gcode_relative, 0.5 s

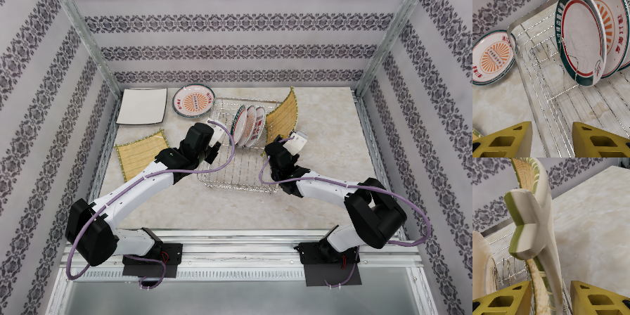R 366 -170 160, 92 -24 -31, -35 -86 -36, 27. L 333 99 216, 76 -22 -61, -47 -83 -30, 27. Camera -159 6 956, 50 1 -87, 0 -100 -1

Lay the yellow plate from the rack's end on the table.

T2 G91 G1 X20.2 Y-34.7 Z-22.7 A-5.5 B0.4 C0.2 S26.7
